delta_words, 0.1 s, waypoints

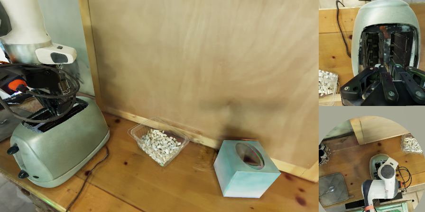R -291 298 352, -1 100 -1, -90 -1 44, 14. Camera 466, 3 56 82, 100 -5 0

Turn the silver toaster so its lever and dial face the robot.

R right 4 down 1 away 7 ccw 1 close 14
